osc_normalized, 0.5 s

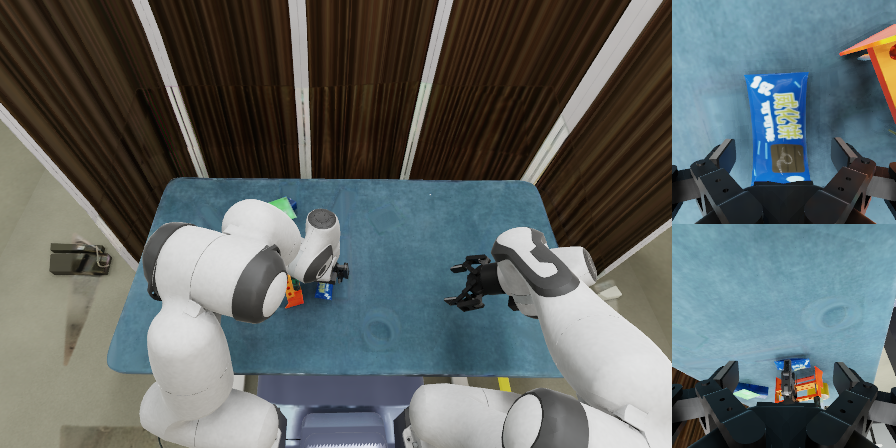R 330 -281 201, 20 61 -77, -95 31 0, 85. L 428 53 30, -1 0 -100, 16 99 0, 85. Camera -91 20 1133, 55 0 -84, 1 -100 1

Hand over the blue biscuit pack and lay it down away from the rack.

[0.001, 0.000, 0.002, 0.000, 0.000, 0.000, -1.00, 0.003, -0.001, 0.004, 0.000, 0.000, 0.000, -0.20]
